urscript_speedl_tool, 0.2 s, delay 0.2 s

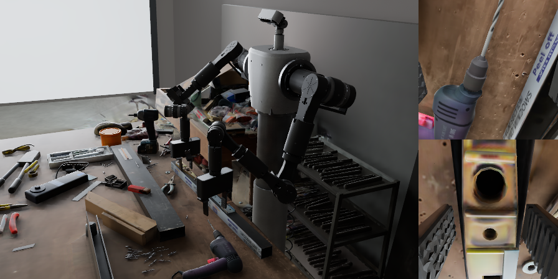R -114 831 1882, 1 100 1, -90 1 -44, 45. L 22 770 1369, 0 100 0, 78 -1 63, 80. Camera 893, 0 34 94, 100 0 0

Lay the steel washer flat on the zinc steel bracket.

speedl(in_tool([-0.002, 0.001, -0.052, -0.02, 0.00, 0.00]), a=5) # right
rq_move(137) # right
speedl(in_tool([0.000, 0.000, 0.000, 0.00, 0.00, 0.00]), a=5) # left
rq_move(1) # left
